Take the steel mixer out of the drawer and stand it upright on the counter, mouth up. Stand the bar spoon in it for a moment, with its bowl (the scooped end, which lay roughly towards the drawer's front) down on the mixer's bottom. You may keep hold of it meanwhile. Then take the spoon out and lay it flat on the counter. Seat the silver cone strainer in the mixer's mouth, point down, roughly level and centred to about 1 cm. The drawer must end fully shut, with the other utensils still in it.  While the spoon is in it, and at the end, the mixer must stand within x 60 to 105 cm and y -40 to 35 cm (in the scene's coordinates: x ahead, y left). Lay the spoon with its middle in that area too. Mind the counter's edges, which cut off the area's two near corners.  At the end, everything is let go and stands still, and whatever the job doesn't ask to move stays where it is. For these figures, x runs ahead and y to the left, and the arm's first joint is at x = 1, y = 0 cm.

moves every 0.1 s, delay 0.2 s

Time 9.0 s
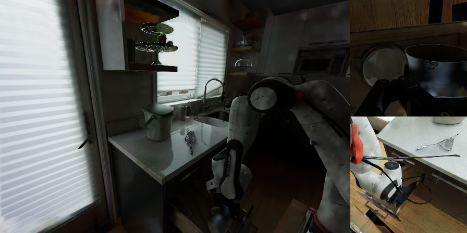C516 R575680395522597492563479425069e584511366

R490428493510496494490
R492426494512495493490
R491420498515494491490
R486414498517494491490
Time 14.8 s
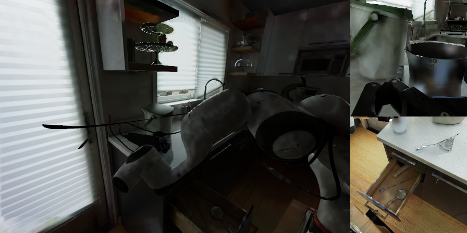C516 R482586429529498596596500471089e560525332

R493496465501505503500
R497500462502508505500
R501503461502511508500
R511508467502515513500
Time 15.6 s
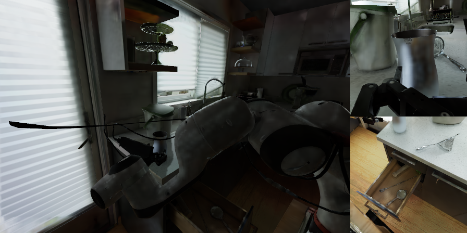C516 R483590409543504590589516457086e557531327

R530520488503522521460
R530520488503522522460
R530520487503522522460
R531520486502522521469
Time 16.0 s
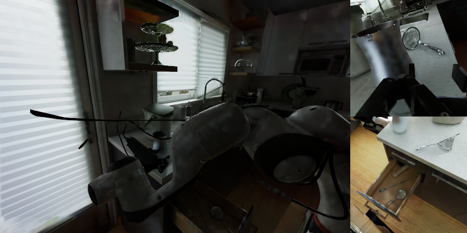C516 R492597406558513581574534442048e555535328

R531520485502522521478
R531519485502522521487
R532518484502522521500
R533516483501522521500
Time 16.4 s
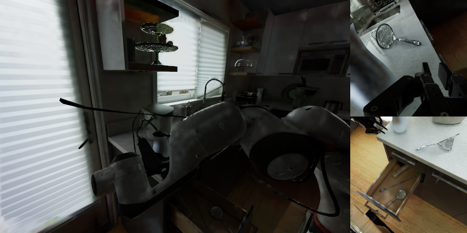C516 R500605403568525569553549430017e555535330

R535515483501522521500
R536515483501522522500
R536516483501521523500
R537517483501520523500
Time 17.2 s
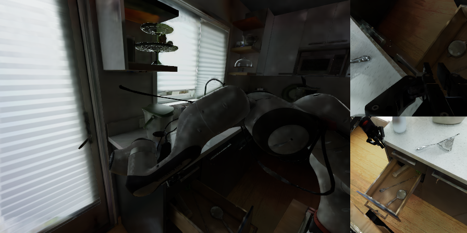C516 R515619395574553541498563422017e562523336

R539524486500520523500
R537528490500520523500
R536532494500520523500
R534535498500520522500
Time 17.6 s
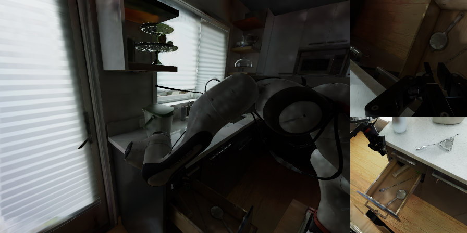C516 R522628393567569528470560426017e569514339

R533537500500520522500
R532537501500521522500
R531537501500521523500
R530537502500520523500
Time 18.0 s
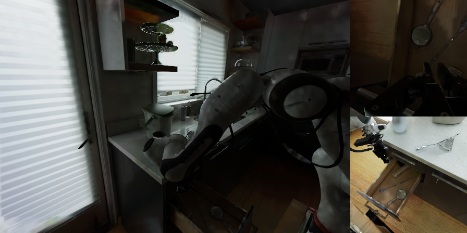C516 R528641395555582518445551435017e574508343

R529536502500520522500
R529535501499520522500
R528535501499520522500
R526536504500520521500
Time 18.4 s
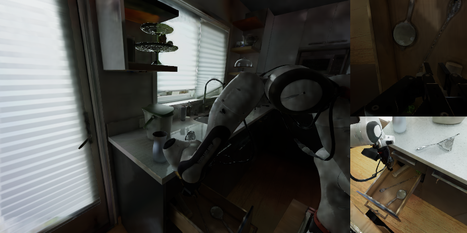C516 R534654397538592509423537447017e578506348

R524536507500519521500
R518526505500514515500
R512529509500512512500
R506532514499510511500
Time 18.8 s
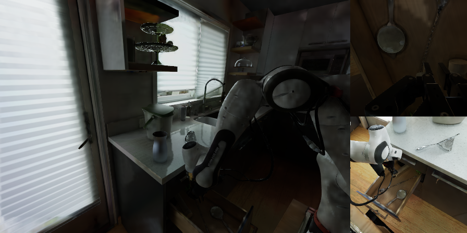C516 R540665400519598505409519463017e579507353

R503534516499510511500
R503535519499508510500
R502531519500506508500
R499526518500504506500
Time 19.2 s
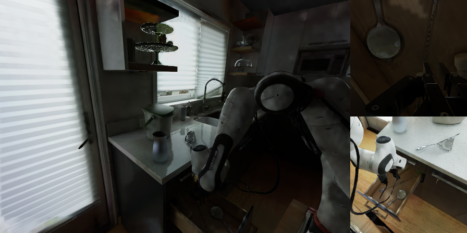C516 R541674404509600503404509474017e578512360

R497521515500503505500
R496517512499502504500
R497514510499502503500
R498512509499502503500
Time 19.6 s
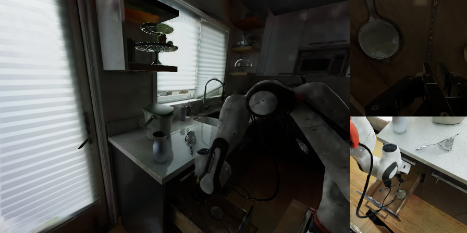C516 R541680408503600504402504478017e577517367

R499511509500501503500
R499511508500501503500
R500511508
R500509506
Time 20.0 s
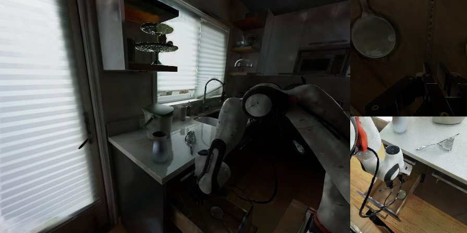C516 R541683411501600504402502481017e577520370

R500507505
R500504504
R500503502
R501502502
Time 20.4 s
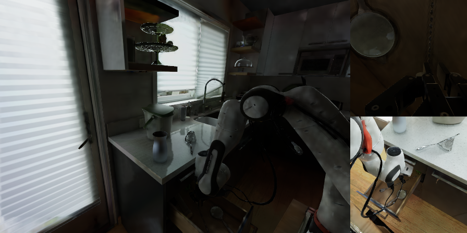C516 R540685412501600504402501481017e576521371

R502502502
R502502502
R501502502
hold
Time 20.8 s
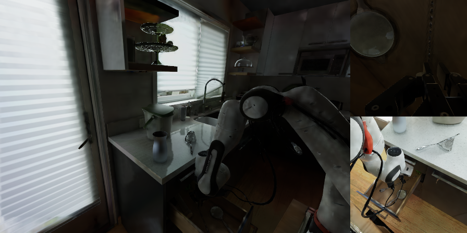C516 R541685412500600503402501481017e577521372

hold
hold
hold
hold
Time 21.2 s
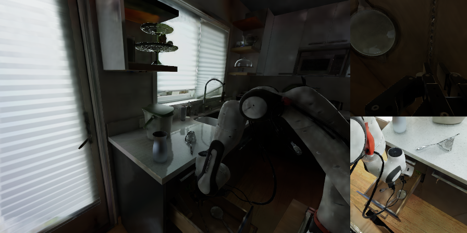C516 R541685412500600503402500480017e576522373

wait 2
R500502499
R500505499
R500512499500499500500
R499517500
R499516500
R499515501
R499513501500499501500
R498510501
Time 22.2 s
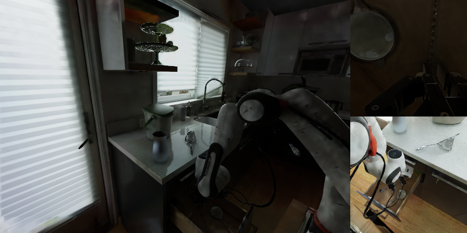C516 R541690412500600503402501480017e575525374

R499509501
R499508501
R499507501
R499506501
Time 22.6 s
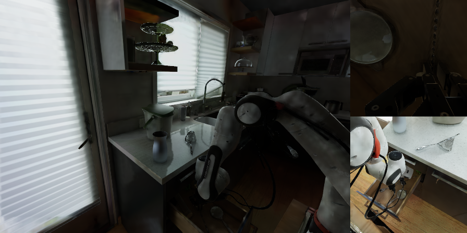C516 R540692412499600503402500479017e574528375

R499506501
R500505501
R500506501
R500507501
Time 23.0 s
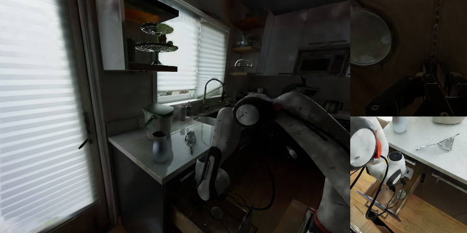C516 R540693412499600503402500479017e574529375

R500508501
R500508500
R500508500
R500508500
R500508500
R500508500
R500508500
R500508500
R500508500
R500506500500499500483
R500503500500499500483
R500503500500499500487
R500503499
R500499499
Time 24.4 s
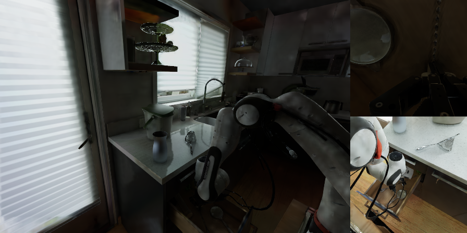C516 R540693412499600504402500479004e574528375

R500495499
R502485496
R504475493
R511459485501501500496
R518445477501503500496
R525431471502505499496
R529421468503506497496
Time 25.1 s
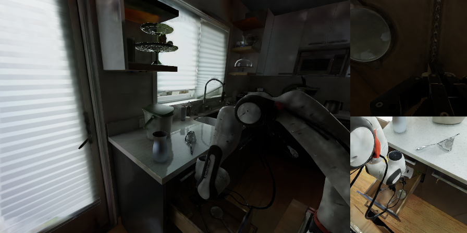C516 R540689411498600504402499479004e576524372

R526436474503506497496
R525431474502508496496
R526428475501510495496
R528419476501511494496
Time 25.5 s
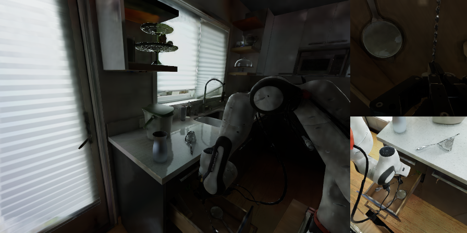C516 R544672407499600509402500482004e581510361

R521435477500509495496
R521432474499509496496
R520431476500509496496
R519424481503510495496
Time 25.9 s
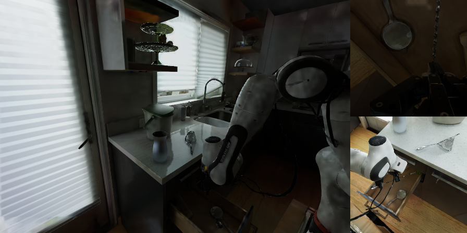C516 R548654404504599512401505490004e592497348

R510419487506510497496
R503417491509510499496
R496417498512509500496
R491417505514508500496
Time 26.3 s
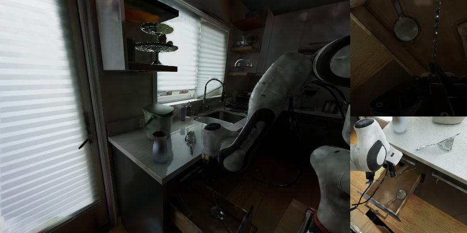C516 R549633403509598519401510497004e610489343

R486418510517507500497
R484419514519507500496
R482422516521506500496
R480424518522505499496
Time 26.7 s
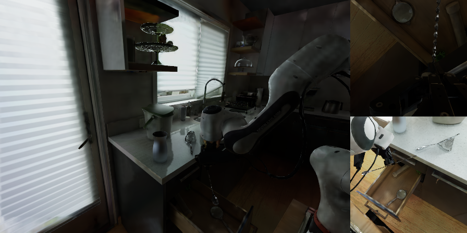C516 R542610405509594532400508503004e627485341

R476426519525503499496
R472427519527502500496
R469428519528501500496
R467428519529501500496
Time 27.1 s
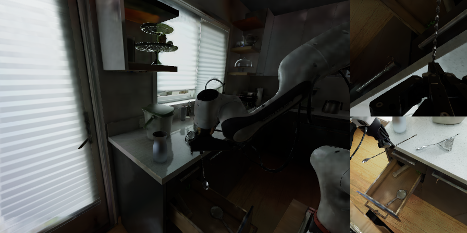C516 R532589409507586551400506505004e631485338

R466428520529501501496
R464428522530501501497
R462429523530501501496
R461429523530501501496
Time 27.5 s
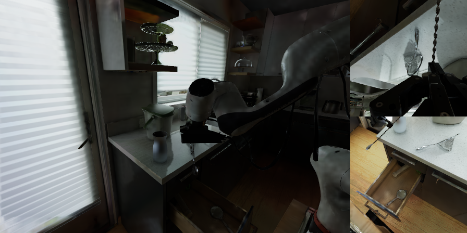C516 R521569412504570572400503502004e628485336

R459428522530501501496
R458427522530500502496
R458426521530500502497
R458425521530500503496
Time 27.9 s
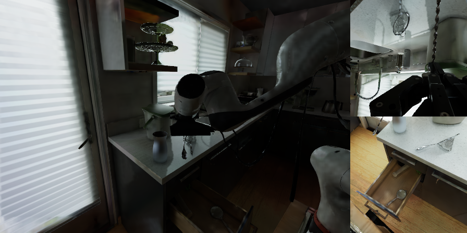C516 R509549416500548588400503499004e622485335

R456431521531500503496
R454437521531500504496
R460455519526501504496
R467470516521501504496
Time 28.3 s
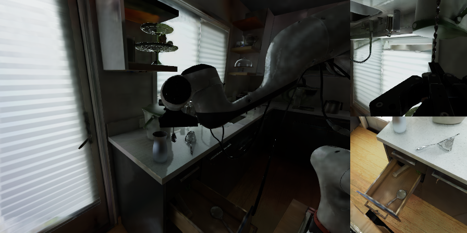C516 R496531420496523597400503495004e613487334

R475479514516502504496
R482481511513502504496
R487481509511502504497
R492481507510502504496
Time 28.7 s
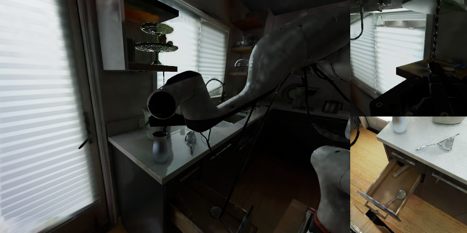C516 R487528424495509599400503494004e604489335

R493483506509501504497
R494485505509501504496
R494486506509501504497
R493487506509501504496
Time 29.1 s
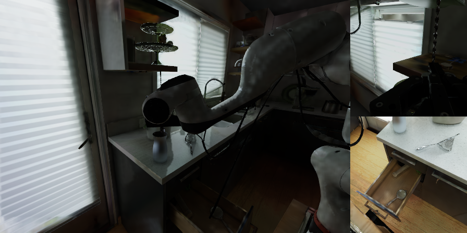C516 R484527425494504600400503494004e600490335

R495487505508501504497
R498486504507502504496
R500484503506502503497
R501483503506502503496
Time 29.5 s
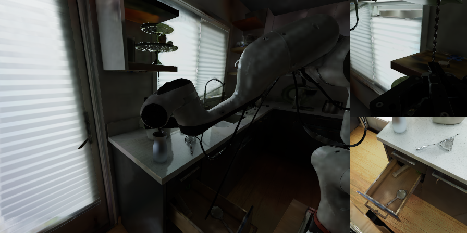C516 R482528426494502600400503494004e598491335

R501483502505501503497
R502483502505501503496
R501486502504501503496
R501491501503501502497
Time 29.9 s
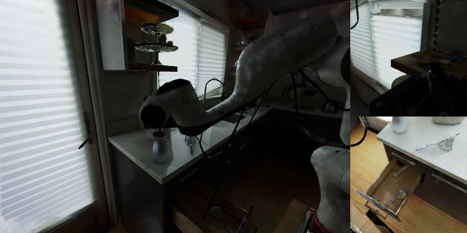C516 R482526426495499600400502495004e598492335

R501496500
hold
hold
hold
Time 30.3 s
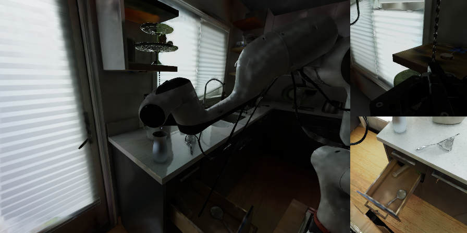C516 R482523427496497600400500496004e597492335

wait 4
R500506500
R500512500
R500527499
R501539499
R502537499
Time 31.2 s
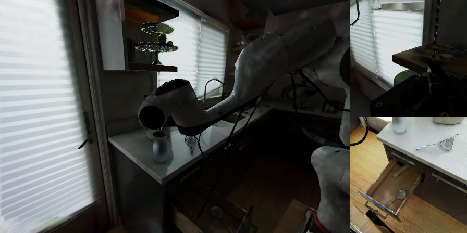C516 R481526427496497600400500496004e596492335

R502540499
R503542499
R503541499
R504545500
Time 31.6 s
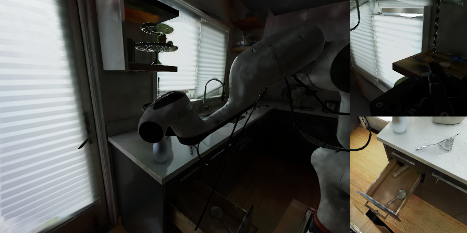C516 R481538426496497600400500496004e592494336

R504547500
R504545500
R503543500
R503539499
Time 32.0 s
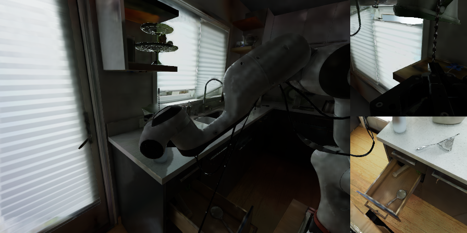C516 R481552426496497600400500496004e587497336

R503534499
R503524500
R504519500
R504515500
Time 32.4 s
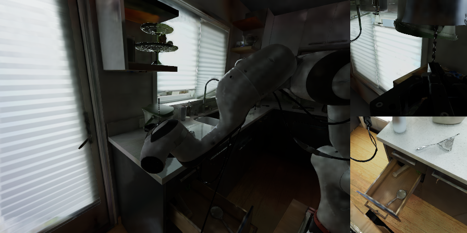C516 R481563426496497600400500496004e583500336

R504511500
R504510500
R504509500
R504507500
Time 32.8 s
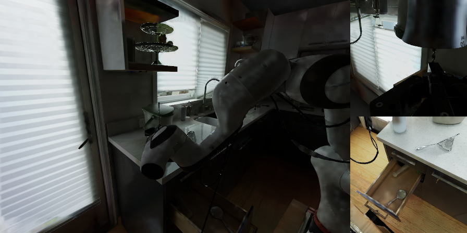C516 R481567426496497600400500496004e581502337

R504506500
R503505500
R503504499
R503504499
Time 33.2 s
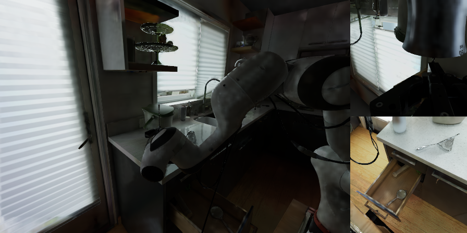C516 R481569426496497600400500496004e580502337

R503504500
R504504500
R504504500
R504504500
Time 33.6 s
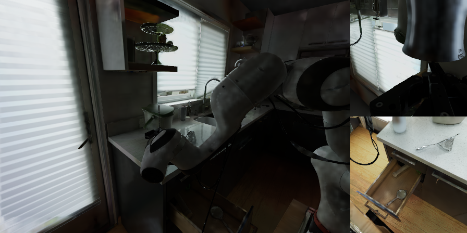C516 R481570426496496600400500496004e579503337

R503505500
R503506500
R503507500
R503507500
R503507500
R503507500
R503507500
R503507500
R503507500
R503507500
R503507500
R503507500
R503501500
R503494500
R503477500
R503459500
R503435500
R502416499
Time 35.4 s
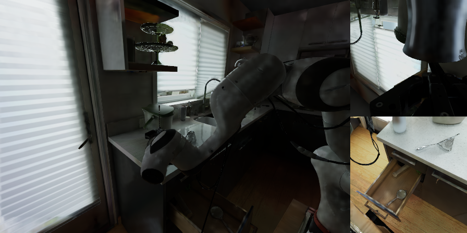C516 R481569427496495600400500496004e581502337

R502430498
R502429498
R502429498497499499497
R501424499497499498497
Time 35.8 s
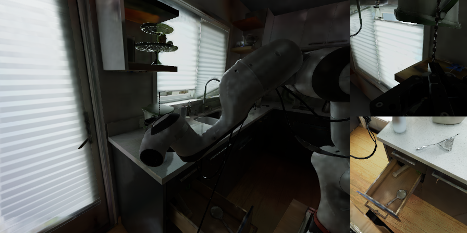C516 R482549427497494600400499496004e588497336

R501418500496499499497
R507429505492499499497
R513443509487499499497
R523469517481499499497
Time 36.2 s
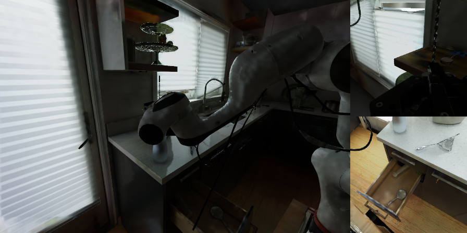C516 R482528427497494600400499497004e595493336

R531488522477499499497
R535502525474499499497
R537510525473499499497
R531510518478498499497
